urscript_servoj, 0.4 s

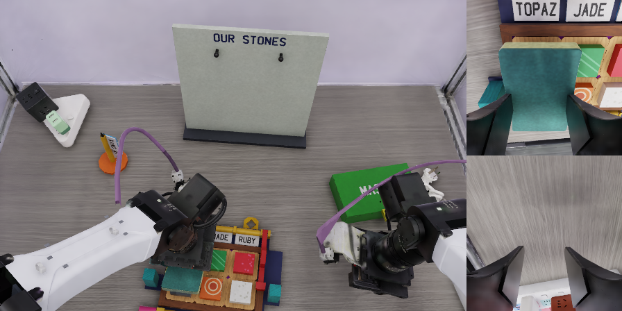R joints 9 77 55 -63 -15 -73, 218 -259 105, 4 27 -96, 99 -13 0, 47. L joints -41 102 69 -44 -8 -32, 260 87 64, 26 -5 -96, -13 -99 1, 55. Camera -11 2 861, 54 -1 -84, -1 -100 1
servoj([0.1523, 1.3525, 0.9683, -1.1051, -0.2550, -1.2670]) # right
rq_move(116) # right
servoj([-0.7151, 1.7784, 1.2044, -0.7640, -0.1444, -0.5657]) # left
rq_move(94) # left

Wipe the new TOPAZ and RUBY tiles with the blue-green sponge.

rq_move(115) # right
servoj([-0.7158, 1.7790, 1.1872, -0.7434, -0.1495, -0.5648]) # left
rq_move(214) # left
